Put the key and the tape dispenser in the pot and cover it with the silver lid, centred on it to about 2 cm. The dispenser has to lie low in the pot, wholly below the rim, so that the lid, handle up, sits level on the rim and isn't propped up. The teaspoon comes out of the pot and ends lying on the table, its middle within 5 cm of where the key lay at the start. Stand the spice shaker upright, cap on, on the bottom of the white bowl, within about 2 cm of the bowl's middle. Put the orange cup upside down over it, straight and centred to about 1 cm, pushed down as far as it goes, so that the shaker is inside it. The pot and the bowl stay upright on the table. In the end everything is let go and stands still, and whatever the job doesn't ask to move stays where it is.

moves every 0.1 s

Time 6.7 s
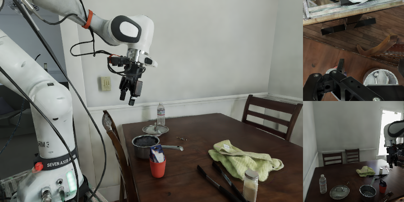C513 R471543417473596490445493583088e390451364

R508508510500503499460
R517516519500507498460
R524523528499510497462
R519520525499508499473
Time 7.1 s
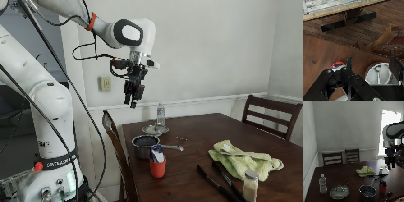C513 R475546421475596491449495586059e393449366

R520522528499509500483
R523521532500511499494
R528522536500512498500
R522515529500509499500
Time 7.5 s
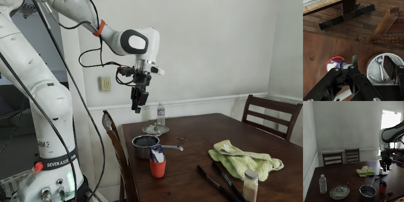C513 R481554427477597493456496590048e401446373

R523516531499509499500
R526518533500511499500
R529521538500512498500
R522517530500509499500
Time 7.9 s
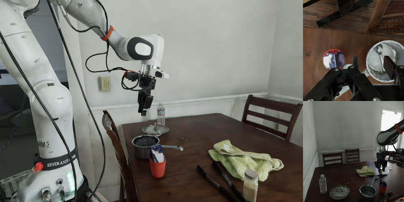C513 R487559435478597494464498593048e409445379

R523519531499509499500
R525520533500511498500
R529522538500512498500
R522517530500509499500
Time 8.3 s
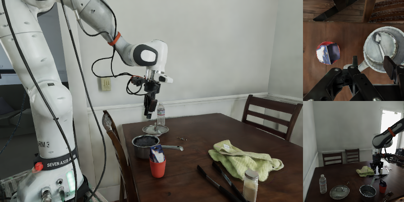C513 R494565442481598495473499596048e417444386

R524519531500510499500
R526520534500511499500
R529523538501512498500
R523518531501509499500
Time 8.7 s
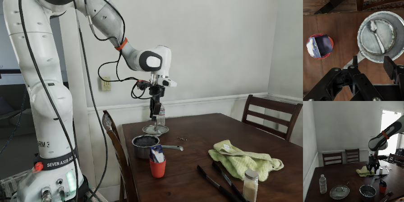C513 R500571449482598496481500598048e426445393

R523520532500510499500
R526521533500511498500
R529523538500512497500
R523518531501509498500
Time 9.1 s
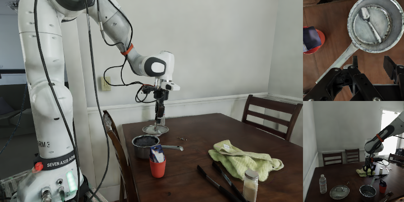C513 R506577457485599497490501600048e433448399

R523520532500510499500
R526521533501511499500
R530524537501512498500
R523519531501510498500
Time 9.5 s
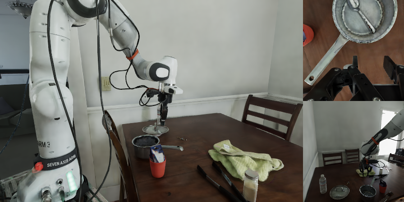C513 R513583464487599498499502600048e441451405

R524521532500510498500
R525522534500511498500
R529524538500512498500
R524519530500509498500
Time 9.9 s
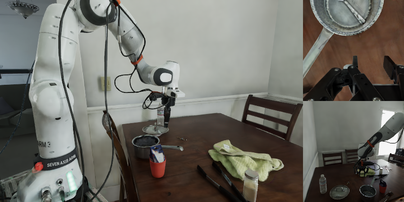C513 R518589471489599499509502600048e447456412

R526521531500509498500
R528522532500510497500
R532524535500512497500
R526519528500509497500
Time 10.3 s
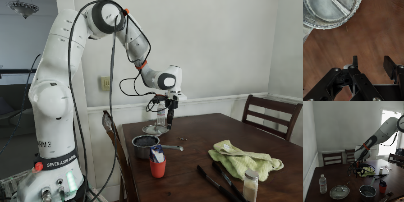C513 R524595479491600500518502598048e453462418

R527521528500510497500
R530523530500511497500
R533525534500512496500
R527519527500509497500
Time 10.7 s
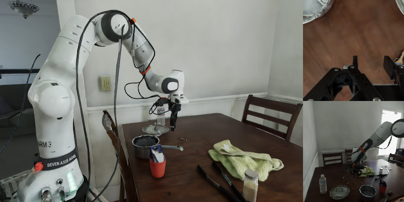C513 R531601486493600501527501596048e458469424

R528521529499509497500
R529523531499510497500
R532523533499511496500
R526520527499509497500
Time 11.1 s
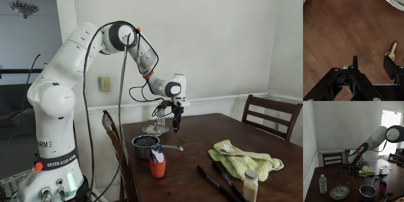C513 R537607494496600501535501594048e462476429

R524518524499508498500
R522515521499507498500
R521512519500507498500
R518510517499506499500
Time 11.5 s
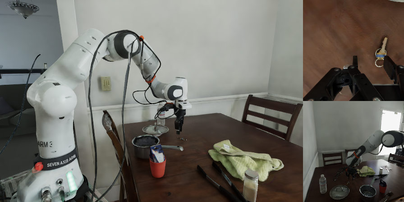C513 R542611499498600501541500591048e464483433

R515509515499506499500
R512507513499505500500
R510506511499504500500
R508505510499504500500
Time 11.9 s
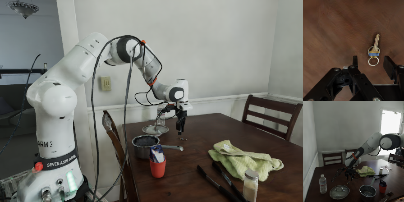C513 R545614502500600501544499590048e466488435

R508504509499504501500
R507504509498504501500
R506503507498503501500
R504501505499503501500
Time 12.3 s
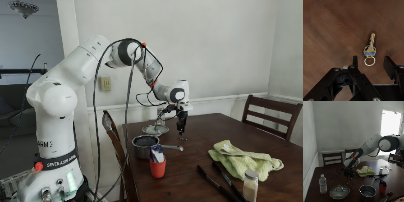C513 R547615504501600501545499589048e467490437

R502500503
R501499502
R501498502
R501498502
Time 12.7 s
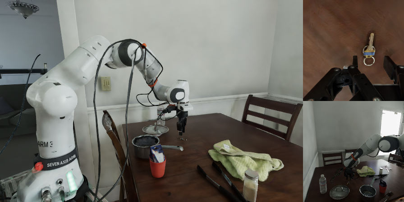C513 R547615504501600501546499589048e467491437

R501499502
hold
hold
hold
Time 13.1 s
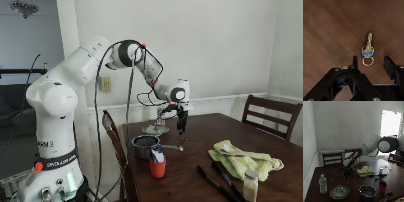C513 R547615505500600501547500588048e467492437

hold
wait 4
R499502500500499500500
R500505500
R500506500500498500500
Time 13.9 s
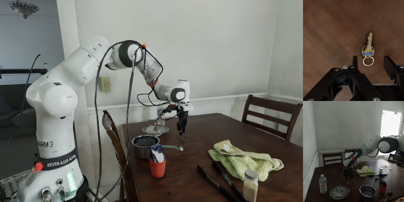C513 R547616505500600500547500588048e467492438

R500508501
R500510502500496500500
R501509502500496500500
R501510503500496499500
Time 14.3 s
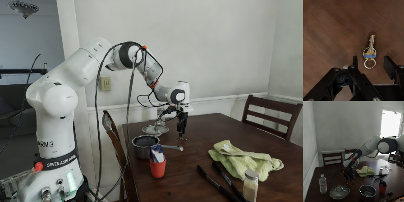C513 R547618504499600500547501588048e467494438

R502510503500495499500
R502508502500495499500
R503509502501495499500
R503509502501495499500
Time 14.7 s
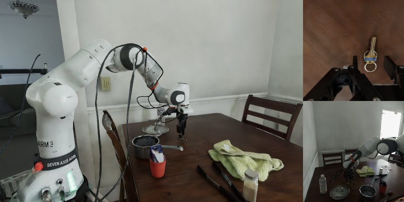C513 R546621505499600499545502589048e467495439

R504509502501496499500
R504509502501496499500
R504510503501496498500
R504509503501497498500
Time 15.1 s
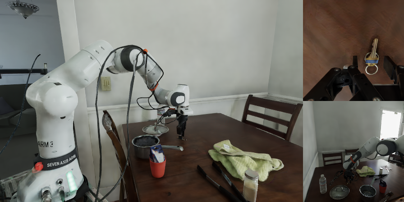C513 R546623504498600498545502590048e468497439

R504508503502497498500
R505507503502497498500
R505506503502497498500
R505506504502497498500
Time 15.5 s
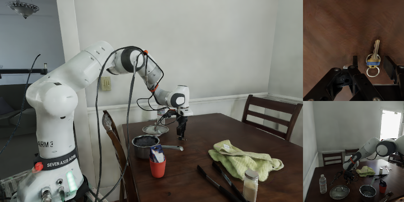C513 R546624504498600498544503590048e468498440

R505505504502497498500
R505505504502497498500
R505505503502497498500
R505506503502497498500
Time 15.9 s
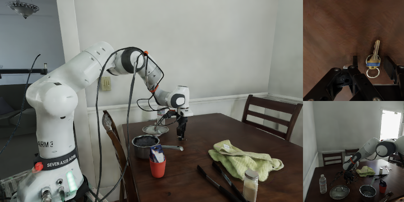C513 R546625504498600498544503590048e468499440

R505506503502497498500
R505506503502497498500
R505506504502497498500
R505506504503497498500
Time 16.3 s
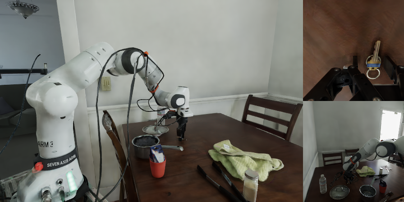C513 R546626504498600498544503590048e468499440

R505506503502497498500
R504507503502497498500
R504508503502497498500
R504509503502497498500
R504510503502497498500
R504511503502497498500
R504512502502497498500
R504513502502497498500
R504513502502497498500
R500500500500500500500
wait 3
R500500500500500500460
R500500500500500500460
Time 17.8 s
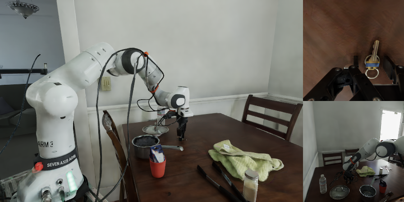C513 R546626505498600498544503590040e469499440

R500500500500500500460
R499502499500500500465
R499502498500500500475
R499502498500500500477
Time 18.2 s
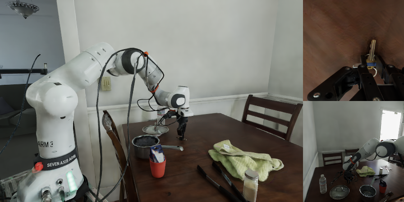C513 R547625505498600498544502590022e468498440

R499502498500500500477
R499502498500500500477
R499502498
R499502498
R499502498
R499502498
R494479495500498500490
R490457492500496500490
R475445480500488500490
R460437469500480500490
R451443463500477500490
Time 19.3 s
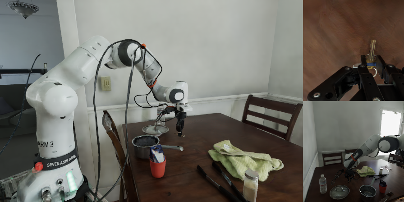C513 R542616502498600497536503593022e465489437

R449451461501478500490
R452460462502479499490
R465471471502484498490
R468473472502484498490
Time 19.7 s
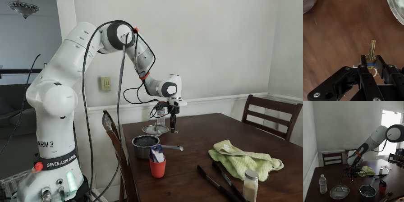C513 R529606493496600496519504598022e458473430

R468473472503482497490
R466470471503481497490
R473473476503485497490
R472471475503484497490
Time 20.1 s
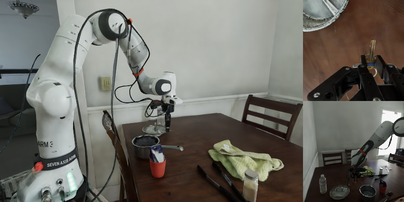C513 R520602486496600497504504600022e453465424

R471471474503483497490
R468470471503481497490
R476475477503485497490
R474476475503484497490
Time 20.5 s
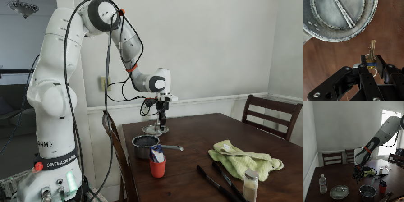C513 R512597480496600497490503599022e446458417

R472477474503482497490
R469478472503481497490
R466482470503479496490
R464486469504478496490
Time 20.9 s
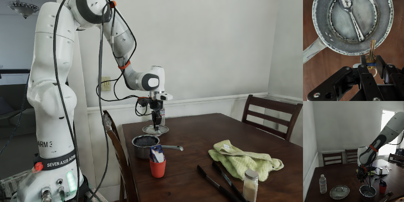C513 R502594472496600497473502596022e440453411

R467490470504479496490
R472497474504482496490
R479501479504485496490
R485504484503488497490
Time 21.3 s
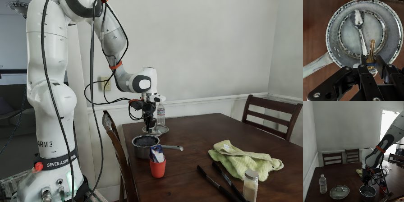C513 R493595465497600497458501591022e435449406

R490504488503490497490
R494502492503491497490
R497500494503492497490
R498499495503493497490
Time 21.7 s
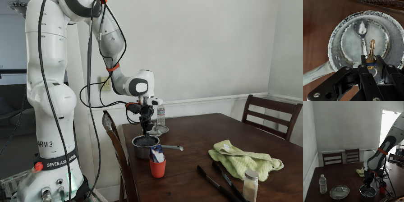C513 R489598462497600497452501588022e434449405

R499498496503494497490
R499498496504494497490
R499499496504494497490
R500497498503495497490
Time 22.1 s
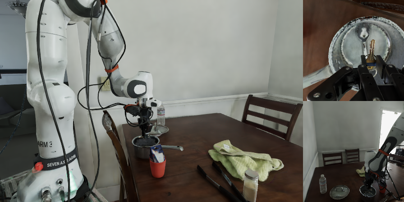C513 R488600460497600497448501586022e434449405

R502495499503496497490
R504493501503497497490
R505493502503498497490
R505493502503498497490
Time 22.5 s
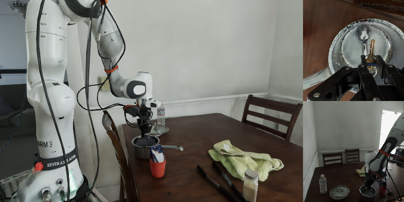C513 R487600460497600497448501585022e434449405

R505493502503498497490
R504493500503498497490
R502495499502499498490
R500497499
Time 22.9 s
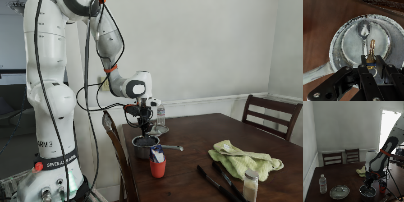C513 R488599461500600500446500584022e433449404

hold
hold
hold
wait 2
R502507501495497497490
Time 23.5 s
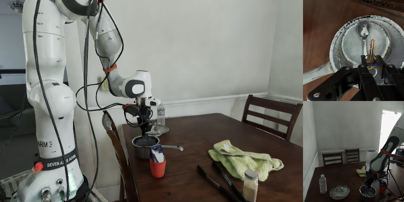C513 R488598460500600500446500584022e433448404

R502513502490494493490
R504520502485494490490
R505526504483494489490
R510532501482496489490
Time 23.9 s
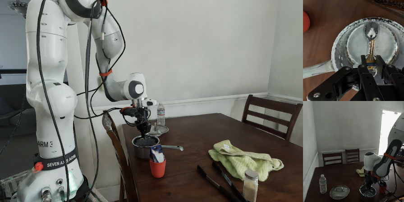C513 R488602460511599489439516578022e435450407

R517535496481498489490
R518527496486501491490
R520526495488502492490
R520523494490502493490
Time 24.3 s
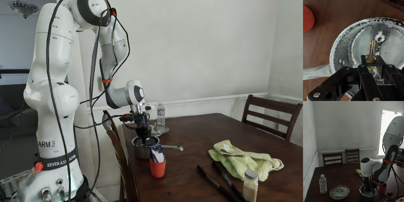C513 R490610458519596478439529574022e439454415

R519521493491502494490
R516516494492502495490
R514514495494502496490
R513512496495502496490
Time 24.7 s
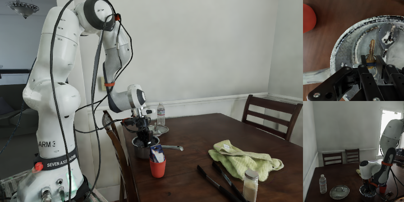C513 R492615457520595474440533573022e442457419

R512511496496502496490
R511511497496502496490
R511512498497501497490
R510513499497501497490
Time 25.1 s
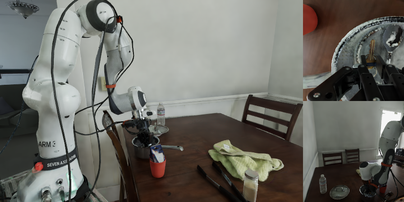C513 R493617455521594472440535572022e443459421

R510512500498501497490
R510509501498501497490
R509507503499501497490
R508505503499501497490
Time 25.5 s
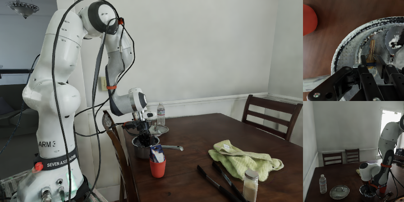C513 R493619454521594472440535572022e444460422

R508504503499501497490
R508504503499501497490
R506504503
R504503502
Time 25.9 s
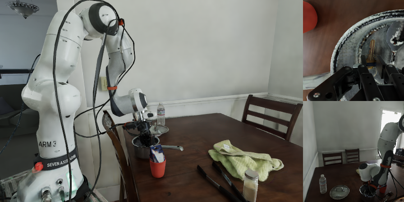C513 R495619455523593471442537572022e444460423

R502502501
hold
hold
R500498498
